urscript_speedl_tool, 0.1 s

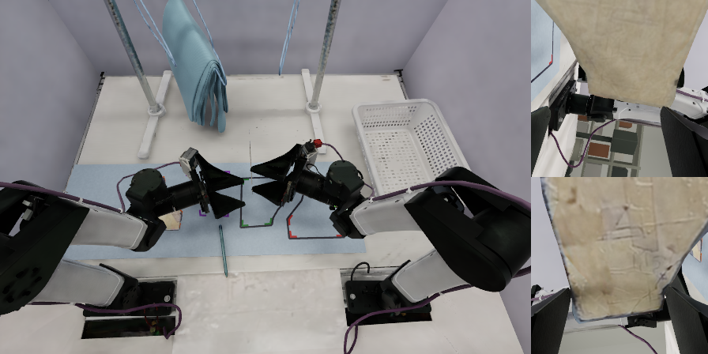R -2 532 261, -90 7 42, 1 99 -13, 80. L -52 550 233, 91 11 40, 4 -98 18, 90. Camera 692, 2 90 44, 100 -3 0

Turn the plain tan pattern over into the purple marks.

speedl(in_tool([0.000, 0.000, 0.000, 0.00, 0.00, 0.00]), a=5) # right
rq_move(143) # right
speedl(in_tool([0.004, 0.002, 0.001, 0.00, 0.00, 0.00]), a=5) # left
rq_move(0) # left
